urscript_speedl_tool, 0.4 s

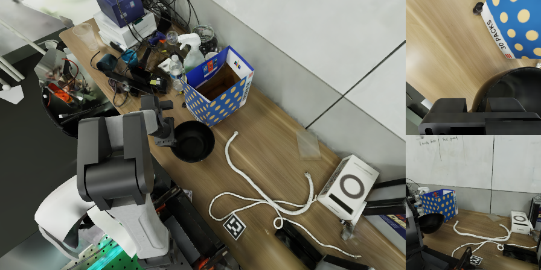R -114 694 264, 23 94 26, 97 -24 3, 5. Camera 784, 0 91 41, 100 0 0

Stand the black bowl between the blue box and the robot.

speedl(in_tool([0.048, -0.120, 0.063, 0.08, 0.13, -0.23]), a=5)
rq_move(255)
